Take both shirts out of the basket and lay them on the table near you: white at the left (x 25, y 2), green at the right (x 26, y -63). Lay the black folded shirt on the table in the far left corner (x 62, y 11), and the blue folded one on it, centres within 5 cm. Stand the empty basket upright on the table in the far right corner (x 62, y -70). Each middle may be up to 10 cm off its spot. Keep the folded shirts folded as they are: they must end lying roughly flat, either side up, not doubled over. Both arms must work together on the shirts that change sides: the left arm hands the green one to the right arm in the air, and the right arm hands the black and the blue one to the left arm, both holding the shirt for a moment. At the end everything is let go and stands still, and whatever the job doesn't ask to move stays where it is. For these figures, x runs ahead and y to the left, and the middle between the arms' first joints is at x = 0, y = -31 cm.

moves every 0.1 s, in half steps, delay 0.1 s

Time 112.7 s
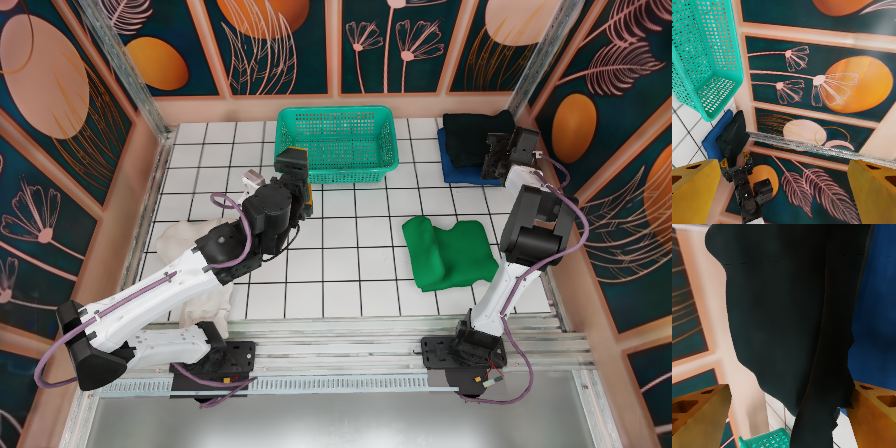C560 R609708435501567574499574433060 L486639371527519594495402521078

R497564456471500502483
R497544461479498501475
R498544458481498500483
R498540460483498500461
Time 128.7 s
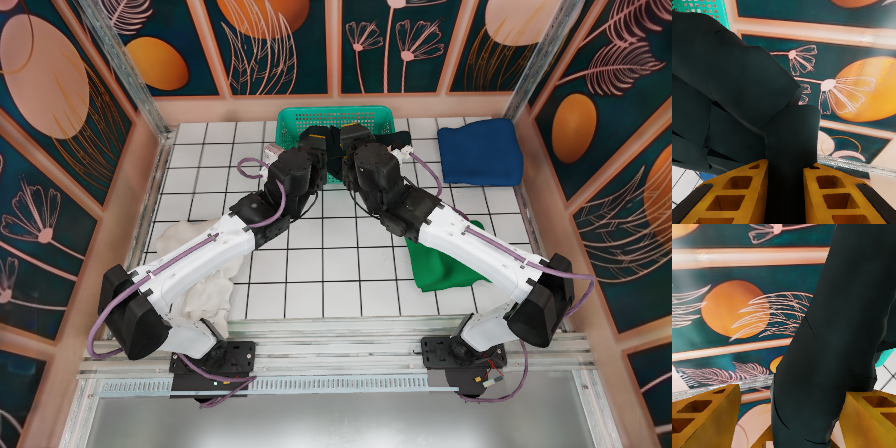C560 R505642391469522592506598479071 L493645392528520594496402522015

R519510512499512496507 L502492493
R519510510499512496500 L500492494
R517510511499510496500 L500492494
R513510508499510496500 L498492494
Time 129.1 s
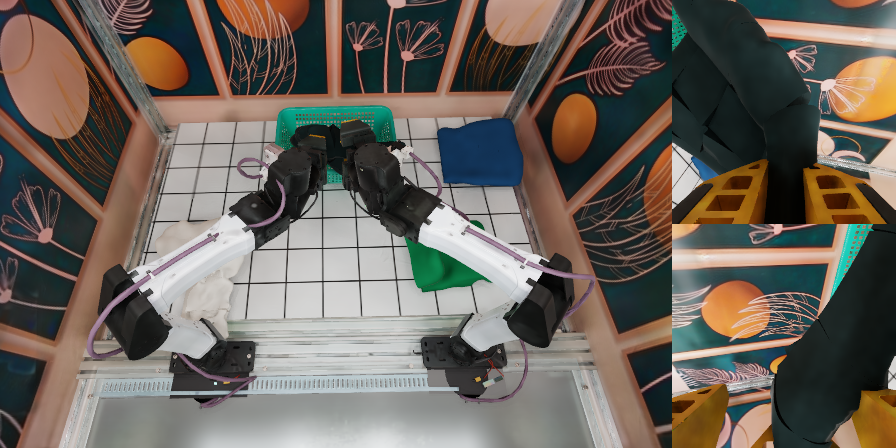C560 R506642391470521593506598479074 L493645392528520594496402522015

R508510505499506496500 L498492494
R506510504 L497492497
R515504482 L497492497
R528500460 L497492497
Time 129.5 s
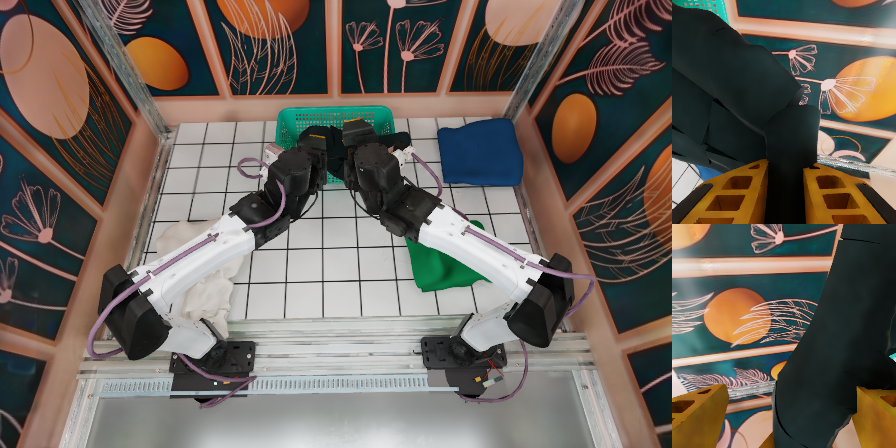C560 R507642392473522594506598479074 L493645392528520594496402522015

R564502447495496485500 L497494497
R597502444491492474500 L495492498
R620526474482482451508 L472488510
R627558505476472432508 L447486523
